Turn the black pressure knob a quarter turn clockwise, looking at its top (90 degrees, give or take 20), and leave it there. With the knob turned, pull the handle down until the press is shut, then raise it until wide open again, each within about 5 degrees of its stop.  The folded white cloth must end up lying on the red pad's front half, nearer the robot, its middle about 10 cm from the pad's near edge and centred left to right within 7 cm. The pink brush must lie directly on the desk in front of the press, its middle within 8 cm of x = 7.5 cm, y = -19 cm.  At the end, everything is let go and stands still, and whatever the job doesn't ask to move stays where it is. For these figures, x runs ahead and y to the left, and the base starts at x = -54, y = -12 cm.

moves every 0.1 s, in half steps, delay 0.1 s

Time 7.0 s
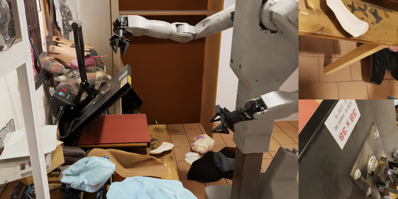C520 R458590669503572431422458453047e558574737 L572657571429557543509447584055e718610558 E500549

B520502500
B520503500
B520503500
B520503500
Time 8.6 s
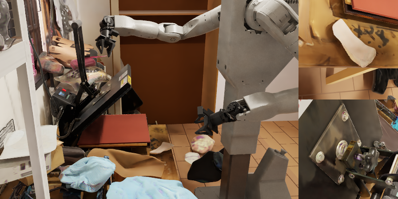C520 R439590666503572431422458453047e539574734 L553657568429557543509447584055e698610555 E500549

B510502500
B506501500
hold
hold
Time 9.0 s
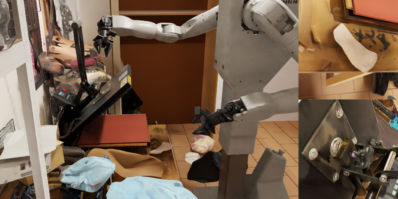C520 R436590666503572431422458453047e536574734 L551657567429557543509447584055e696610554 E500549

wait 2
R491526487496504504500
R482552474493508507500
R481570466492506505500
R483576465492506503500
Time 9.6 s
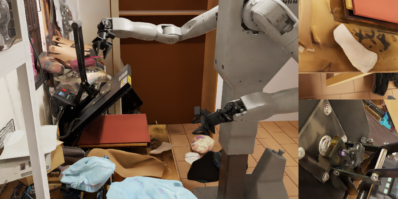C520 R433596663497569427423453458047e537577732 L550657567429557543509447584055e696610554 E500549

R481570462492506505500
R483562467494506506500
R490542477496504502500
R491532481496504502500
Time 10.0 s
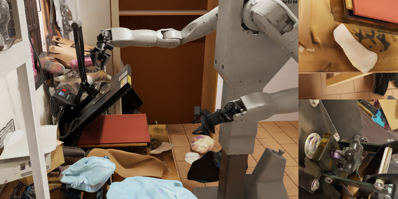C520 R430608656492565425422449463047e538582728 L550657567429557543509447584055e696610554 E500549

R489528483496504504500
R489532485496502504500
R493526485498502502500
R495524486498502502500
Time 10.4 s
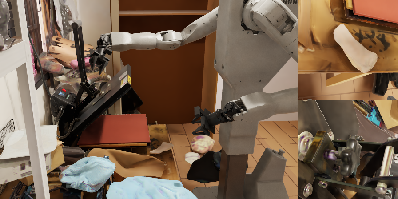C520 R427612654489563423423445467047e538584725 L550657567429557543509447584055e696610554 E500549

R497518490
R494516494
R494514494498502502500
R495514490
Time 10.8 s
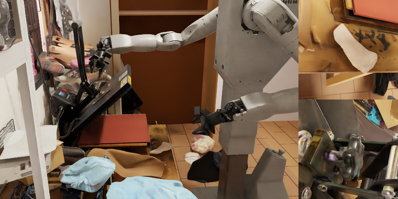C520 R426616653487562423423444468047e538585724 L550657567429557543509447584055e696610554 E500549

R497514492
R498510494
R498504496
hold
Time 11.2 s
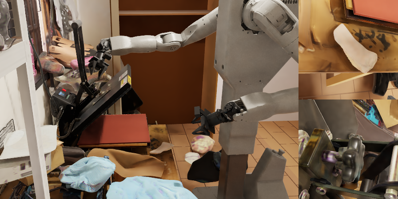C520 R426617652487562422423444469047e538586722 L550657567429557543509447584055e696610554 E500549

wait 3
R502516478
R503528462
R506532452
R505522464
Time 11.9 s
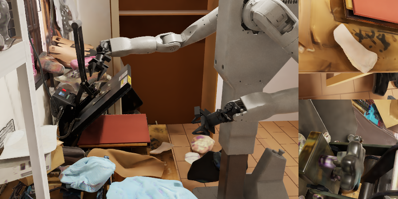C520 R426621646487562422424444469047e538587720 L550657567429557543509447584055e696610554 E500549

R500518478
R495514482
R495516486
R499508490
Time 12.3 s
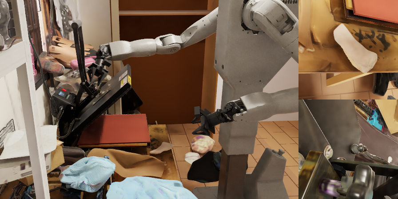C520 R426625643487562422423444469047e537588716 L550657567429557543509447584055e696610554 E500549

R499506490
R499508488
R497510486
R497510486
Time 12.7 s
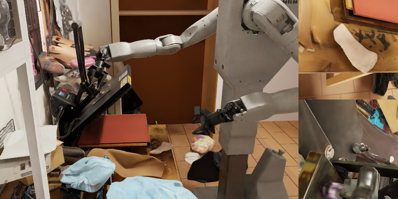C520 R426627641487562422423445469047e537588714 L550657567429557543509447584055e696610554 E500549

R497506488
R499504492
R500502496500500500460
R500502498500500500460
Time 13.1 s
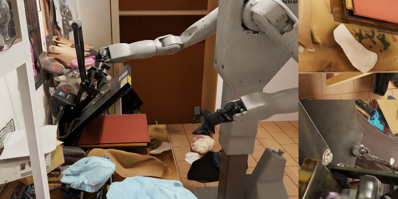C520 R425628639486561422423443470034e537588713 L550657567429557543509447584055e696610554 E500549

R504504500502500500466
R506504502502498498472
R504504504502498498471
R504502502502498498471
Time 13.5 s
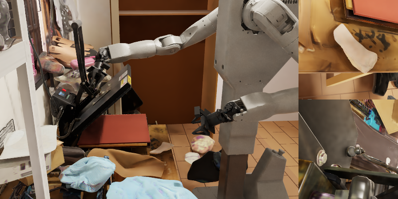C520 R424627638485560422423443471029e536588713 L550657567429557543509447584055e696610554 E500549

R504504502
R504502502
R504504502
R504504502
R504502502
R504502502
hold
R502502498512510501490
R500502498522522502490
R499498492524528504490
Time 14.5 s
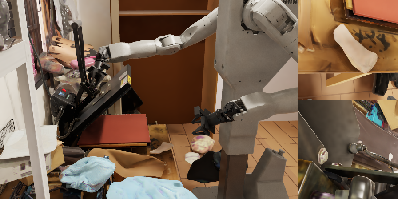C520 R424627638481567428420447471029e537589714 L550657567429557543509447584055e696610554 E500549

R498500494522528506490
R498500494524528506490
R497500492524528506490
R497502492522526504490
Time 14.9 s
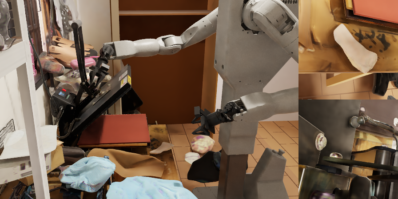C520 R424627638468578447416451478029e538589717 L550657567429557543509447584055e696610554 E500549

R497502492522526504490
R496502496524528504490
R494502498526528506490
R494504496526528504490
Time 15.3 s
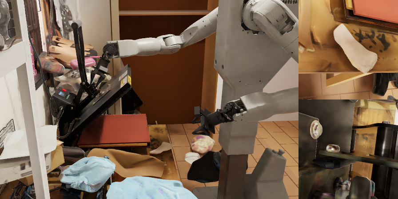C520 R424628638459585469413453486029e537588715 L550657567429557543509447584055e696610554 E500549

R494504494524526504490
R494502498514516505490
R494504498504504504490
R496504496
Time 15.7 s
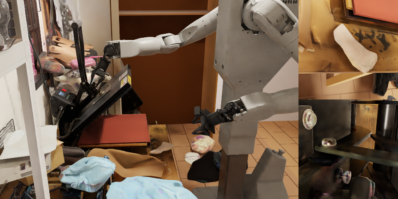C520 R424628638455588484412454492029e535587712 L550657567429557543509447584055e696610554 E500549

R496504496
R496504496
R496504494
R496504496
R494504500
